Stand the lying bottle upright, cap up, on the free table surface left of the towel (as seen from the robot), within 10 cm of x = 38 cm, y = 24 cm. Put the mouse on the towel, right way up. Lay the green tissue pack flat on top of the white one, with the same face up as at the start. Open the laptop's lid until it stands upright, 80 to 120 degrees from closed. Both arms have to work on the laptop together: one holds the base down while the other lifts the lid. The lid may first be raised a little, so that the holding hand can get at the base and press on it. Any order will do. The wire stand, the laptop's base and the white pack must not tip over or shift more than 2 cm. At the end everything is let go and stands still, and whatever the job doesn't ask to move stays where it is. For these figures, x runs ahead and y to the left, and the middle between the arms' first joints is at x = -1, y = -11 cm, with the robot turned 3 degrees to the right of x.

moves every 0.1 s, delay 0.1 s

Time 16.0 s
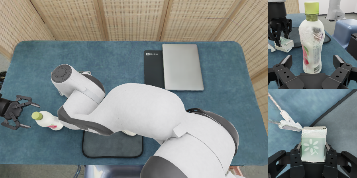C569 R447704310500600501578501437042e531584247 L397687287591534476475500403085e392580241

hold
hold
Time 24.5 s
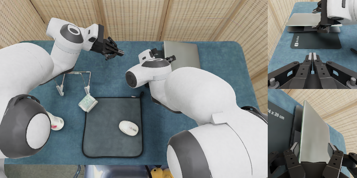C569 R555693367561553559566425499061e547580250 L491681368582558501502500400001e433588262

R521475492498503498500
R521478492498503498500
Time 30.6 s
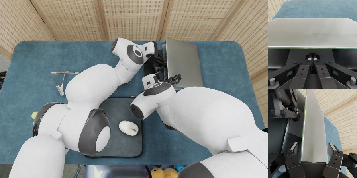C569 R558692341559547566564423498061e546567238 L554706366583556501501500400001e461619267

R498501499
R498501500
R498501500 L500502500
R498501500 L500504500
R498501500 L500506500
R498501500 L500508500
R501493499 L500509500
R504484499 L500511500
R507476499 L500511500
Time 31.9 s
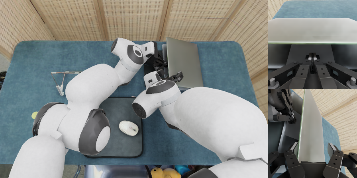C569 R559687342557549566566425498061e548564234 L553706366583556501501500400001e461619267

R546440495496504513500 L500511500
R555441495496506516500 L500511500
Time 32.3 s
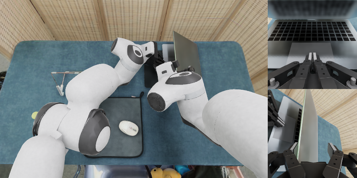C569 R570672342549560563578437500061e557556224 L554706366583556501501500400001e461619267

R566458493494506517500 L500511500
R567467493494505517500 L500511500
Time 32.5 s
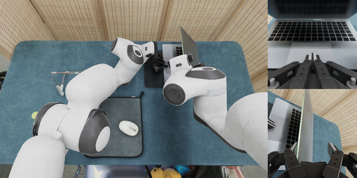C569 R578665342545566561583445499061e561554219 L554706366583556501501500400001e461619267

R567474493494504517500 L500511500
R567482494494503517500 L500511500
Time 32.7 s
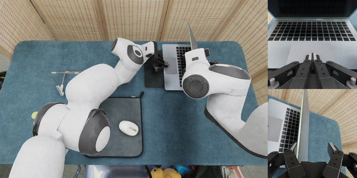C569 R587661342539572557588453498061e564553217 L554706366583556501501500400001e461619267

R564487495495502516500 L500511500
R550492495496501511500 L500511500
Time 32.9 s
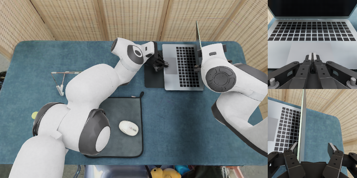C569 R596659341534577555592461498061e567553216 L554706366583556501501500400001e461619267

R544497496497501510500 L500511500
R532500496497500508500 L500511500
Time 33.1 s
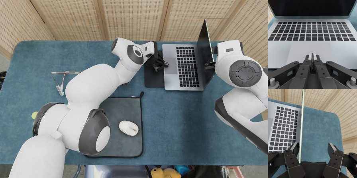C569 R602658341531579553594465497061e568553215 L554706366583556501501500400001e461619267

R534502498497499509500 L500511500
R532502497498499508500 L500511500
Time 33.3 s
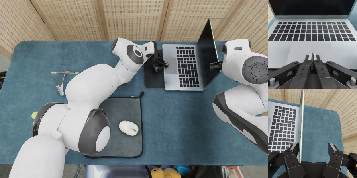C569 R606658341527582551596471497061e570553215 L554706366583556501501500400001e461619267

R535504497498499507500 L500511500
R537505497498499507500 L500511500
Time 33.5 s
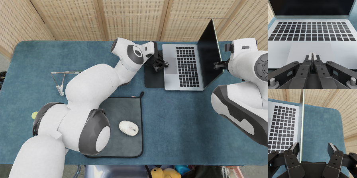C569 R609658341524583551597474497061e571553215 L554706366583556501501500400001e461619267

R529504498498499505500 L500511500
R521503500498499503500 L500511500
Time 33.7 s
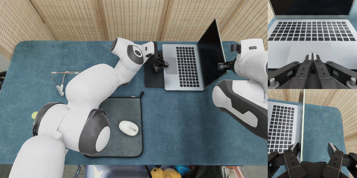C569 R614659340520584550598479497061e573553215 L554706366583556501501500400001e461619267

R514502502 L500511500
R509501502 L500511500
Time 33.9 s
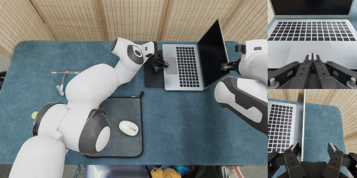C569 R615659339519584550598479497061e574553215 L554706366583556501501500400001e461619267

R506491496499500500524 L500498500
R503480491499500500524 L500486500
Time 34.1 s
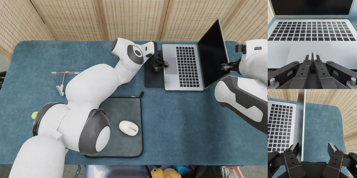C569 R616659339519585550598479498063e574553215 L554706366583556501501500400001e461619267

R499463481500500500522 L490469501
R493448473500499500513 L480453503500499502499
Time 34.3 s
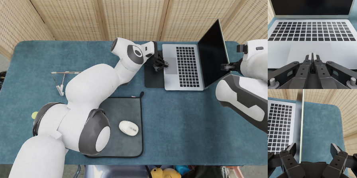C569 R617657338519585549598480497080e573553213 L553705366583555501501500400001e461618267

R489447471 L474450501
R488453469 L471455496498500503499
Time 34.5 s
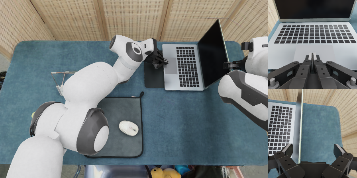C569 R616650336518585550598480497085e570551209 L551698370583555503502503400001e460614267

R490470475 L478471489497501504499
R493485481 L486486484496501504499
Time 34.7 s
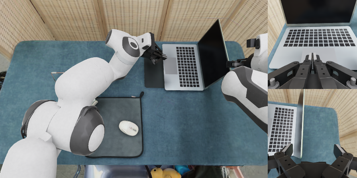C569 R615644333519585550598480497085e567549204 L547692371583555505503504400001e458610267

R496495487 L493496482495502503499
R498500491 L496501483495502503499
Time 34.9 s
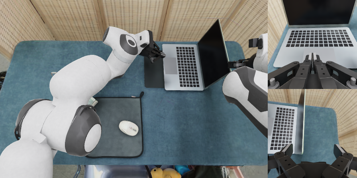C569 R614642332519585550598479497085e566548202 L546691371583555505503504400001e457608267

R498500493 L497500485496502503499
R499497495 L497498487496501503499
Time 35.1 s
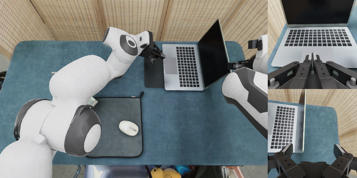C569 R614644331519585549598480498085e565548202 L546692370583556504503502400001e457607266

R499495497 L497497490497501502499
R499495498 L497496493498501502499
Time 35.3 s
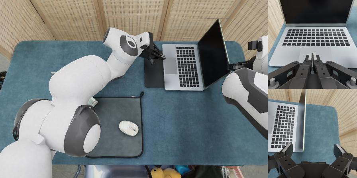C569 R614643330518585549598480498085e565548201 L546692368583556503503501400001e457606266

R499497499 L497498496
L498500498
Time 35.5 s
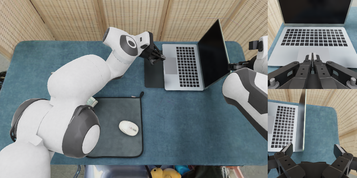C569 R614642330519585550598479498085e564548200 L545690367582557502502500400001e457604266

hold
L501502501
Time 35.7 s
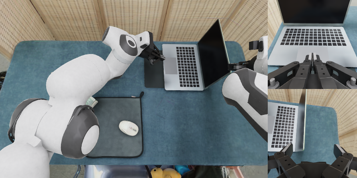C569 R613642330519585550598479498085e564548200 L545690367582558501502500400001e456604266

R501501501 L501502501
L501501502
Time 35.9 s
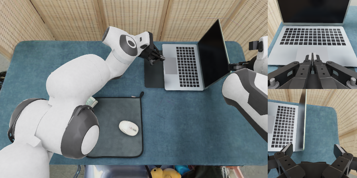C569 R613642330519585549598479498085e564548200 L545691367582558501502499400001e456604266

L501501502
L501501502
L501501502
L501501502
L501501502
L501501502501500500540
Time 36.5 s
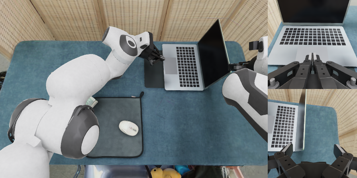C569 R613642330519585549598479498085e564548200 L545691367582558501502499400001e456604266

L501501502501500500540
L501501502501500500540
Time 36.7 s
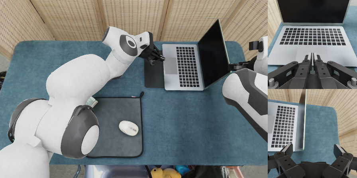C569 R613642330519585549598479498085e564548200 L545691367582558501502499400014e456604266

L501501502501500500540
L501501502501500500540
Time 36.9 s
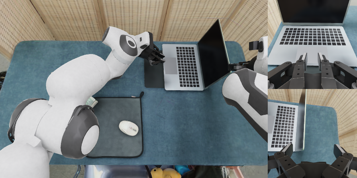C569 R613642330519585549598479498085e564548200 L545691366581558501502499400033e456604266

L501501502501500500540
L501500502501500500540
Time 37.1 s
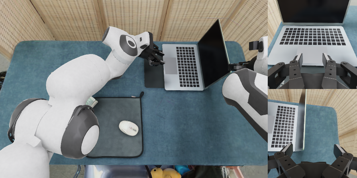C569 R613642330519585549598479498085e564548200 L545691366581558501502499400052e456604266

L501500503501500499533
L501500503501500499524
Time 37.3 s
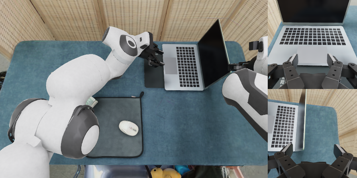C569 R613642330519585549598479498085e564548200 L545691367581558501502500400071e456604266

L501500502500500499514
L501500501500500500505
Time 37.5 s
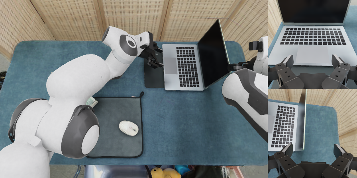C569 R613642330519585549598479498085e564548200 L545691367582558501502500400085e456604266

hold
hold
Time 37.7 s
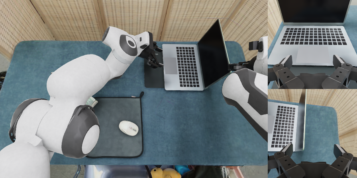C569 R614642330519585549598479498085e564548200 L545691367582558501502500400085e457604266

hold
hold
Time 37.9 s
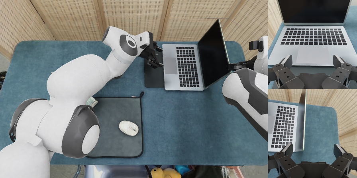C569 R614642330519585550598479498085e564548201 L545691367582558501502500400085e457604266

hold
hold
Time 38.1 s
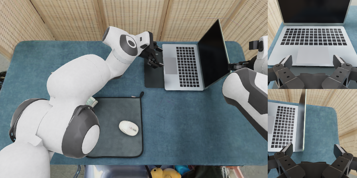C569 R614642330519585550598479498085e564548201 L545691367582558501502500400085e457604266

hold
hold
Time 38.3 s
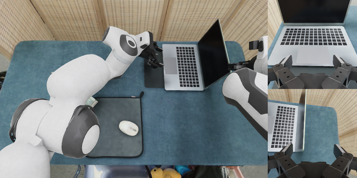C569 R614642330519585550598479498085e564548201 L545691367582558501501500400085e457604266

hold
hold
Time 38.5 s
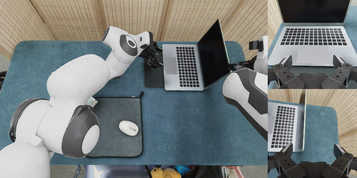C569 R614642330519585550598479498085e564548201 L545691367582558501501500400085e457604266

hold
hold
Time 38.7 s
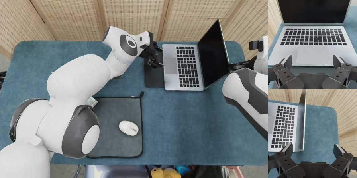C569 R614642330519585550598479498085e564548201 L545691367582558501501500400085e457604266

hold
hold
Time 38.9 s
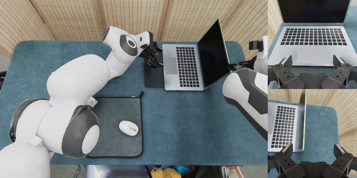C569 R614642330519585550598479498085e564548201 L545691367582558501501500400085e457604266

done
